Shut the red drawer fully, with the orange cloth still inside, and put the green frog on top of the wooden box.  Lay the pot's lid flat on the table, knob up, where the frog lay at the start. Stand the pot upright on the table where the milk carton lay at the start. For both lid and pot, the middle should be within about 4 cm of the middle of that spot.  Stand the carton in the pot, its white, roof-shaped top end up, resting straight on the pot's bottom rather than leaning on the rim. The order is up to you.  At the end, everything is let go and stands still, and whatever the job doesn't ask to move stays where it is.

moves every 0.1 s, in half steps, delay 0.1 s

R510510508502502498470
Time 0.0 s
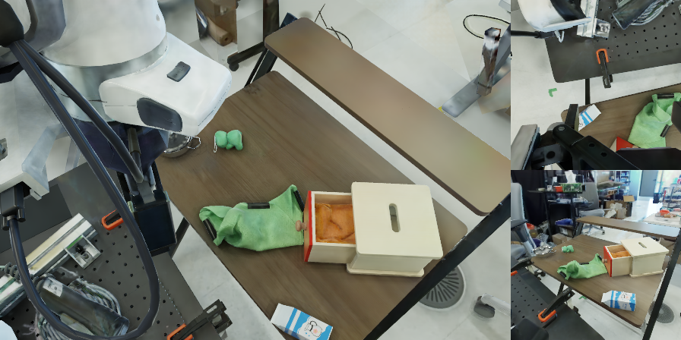C557 R471602300495598480458516589088e371509259

R520518514503504495470
R547546534508512488473
R572572553510520481482
R594598569513526476491
R607616580513530476500
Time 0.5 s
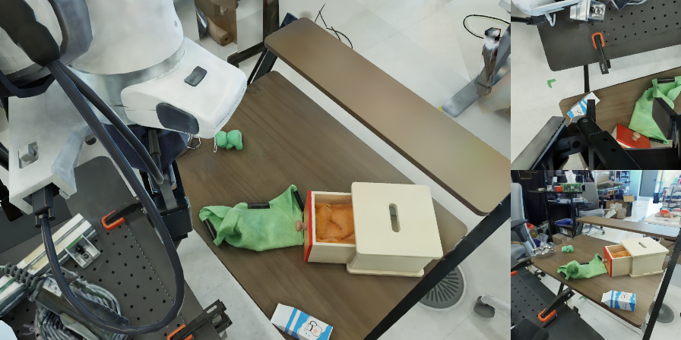C557 R478607305501599485463515592058e376508261

R616624584515532474500
R622626585515532474500
R626626584512532473500
R628622585512532473500
R629618589514532472500
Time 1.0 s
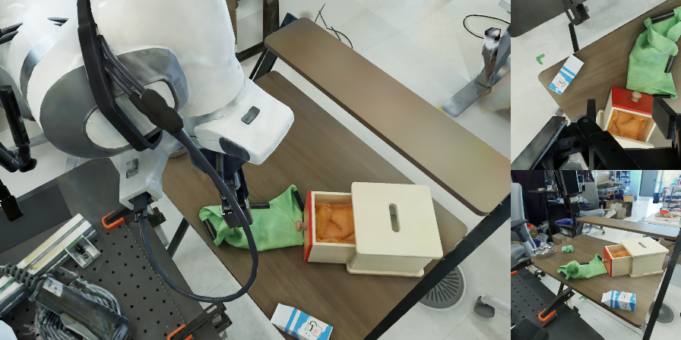C557 R498629320516598493484510598058e398506273

R629616589515530474500
R615602580515526478500
R602590571514524480500
R581564551511518485500
R562544537508514488500
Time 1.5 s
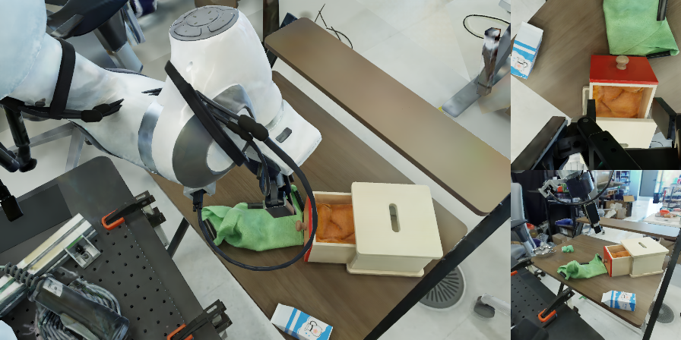C557 R516648333530595497501503600058e424513284

R541522526505508493500
R525506519503504493500
R517498512
R512496508
R509496504
